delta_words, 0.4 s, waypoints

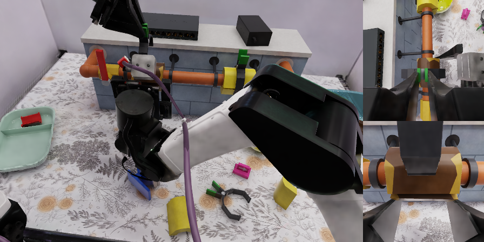R -65 363 479, 7 -7 100, 100 0 -7, 70. L -69 199 463, 83 54 11, -6 29 -95, 14. Camera 519, 3 69 72, 100 -4 0

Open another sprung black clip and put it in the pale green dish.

R right 9 down 33 near 67 tipnear 2 tipright 1 close 40 L right 1 up 4 away 3 tipaway 2 close 14
